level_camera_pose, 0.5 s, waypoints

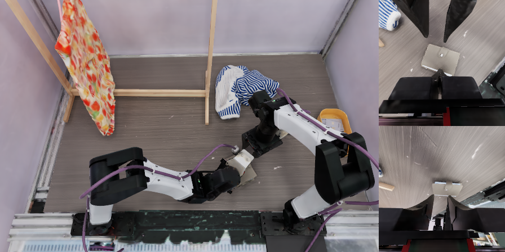R 184 882 401, -1 100 2, 49 2 -87, 40. L 128 916 336, 58 54 61, 71 3 -71, 0. Camera 960, -2 87 50, 100 3 0
R546721350499600502549502413040 L532729334558554561571503429000

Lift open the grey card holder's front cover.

R546724347499600499548499412040 L534726336558548566575499434000
